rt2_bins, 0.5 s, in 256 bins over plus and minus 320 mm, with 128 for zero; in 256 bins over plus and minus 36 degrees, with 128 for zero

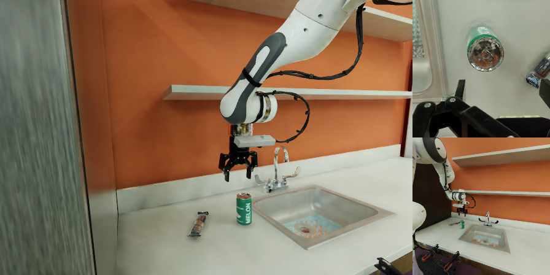R 574 82 162, 5 3 -100, 1 100 3, 84. Camera -45 457 415, 92 -38 -13, -38 -92 -3

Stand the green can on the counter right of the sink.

0 128 128 122 127 128 127 0
